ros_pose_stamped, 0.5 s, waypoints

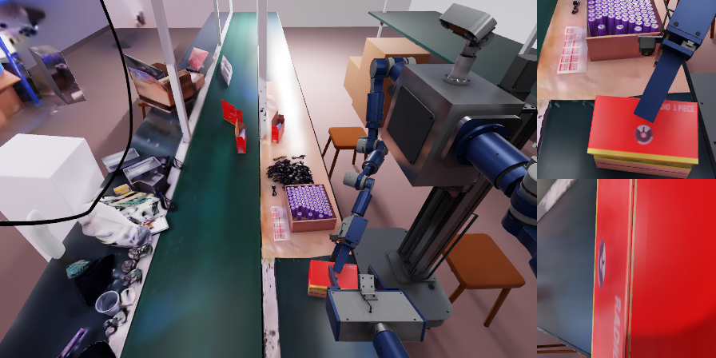R 313 261 103, 48 71 -52, -5 -57 -82, 85. L 337 395 308, -3 -89 -45, -100 3 -1, 86. Camera 542 711 887, -3 -75 -66, -100 3 0
right_pose: {position: {x: 0.3126, y: 0.2610, z: 0.1031}, orientation: {x: -0.861, y: 0.135, z: -0.207, w: 0.444}}
right_gripper: {position: 0.0851}
left_pose: {position: {x: 0.3367, y: 0.3948, z: 0.3077}, orientation: {x: 0.591, y: -0.614, z: 0.366, w: 0.374}}
left_gripper: {position: 0.0860}

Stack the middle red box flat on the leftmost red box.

right_pose: {position: {x: 0.3091, y: 0.2352, z: 0.1054}, orientation: {x: -0.862, y: 0.134, z: -0.206, w: 0.443}}
right_gripper: {position: 0.0857}
